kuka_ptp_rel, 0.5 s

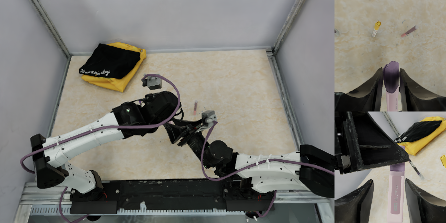R joints 72 61 18 55 36 26, 189 -14 248, 80 57 16, 56 -63 -55, 45. L joints -64 84 83 -49 -40 -57, 239 6 258, 79 -18 -59, -2 -96 28, 21. Camera -162 -26 962, 49 4 -87, 0 -100 -4

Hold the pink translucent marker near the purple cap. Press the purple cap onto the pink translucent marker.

R: PTP_REL {A1 -11.59, A2 -10.82, A3 -1.36, A4 -12.78, A5 -10.38, A6 4.46}
R: GRIP(44.7)
L: PTP_REL {A1 3.49, A2 -1.71, A3 -7.37, A4 12.64, A5 8.21, A6 14.67}
L: GRIP(0.0)
